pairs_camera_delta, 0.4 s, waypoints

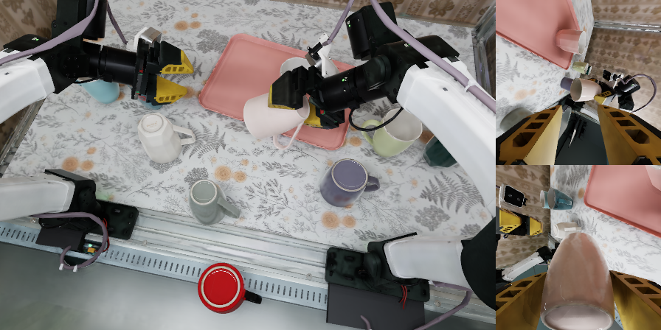R 70 -100 594, -74 16 65, 67 22 71, 74. L -118 -157 605, 92 11 37, 36 -57 -73, 45. Camera 701, 0 -41 -91

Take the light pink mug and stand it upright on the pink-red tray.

R: position x=-29 y=-26 z=-45 rotation rx=-1.3 ry=-18.8 rz=+13.9 grip=-40 | L: position x=+21 y=-7 z=-32 rotation rx=+19.7 ry=+17.3 rz=-3.3 grip=+1
